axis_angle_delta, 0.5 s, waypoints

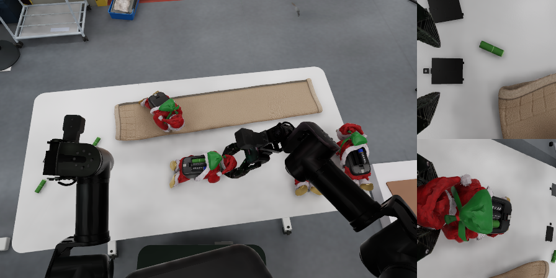R 438 -80 60, -10 64 -77, 99 15 0, 47. L 454 353 43, 28 -1 -96, -5 -100 0, 68. Camera 152 -10 922, 41 -2 -91, -1 -100 1

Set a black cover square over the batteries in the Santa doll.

right position: 0.0 0.0 0.0; gripper: 0.3
left position: 0.4 -0.3 -3.6; rotation: -1.00 -0.03 0.09 0.2; gripper: 6.0
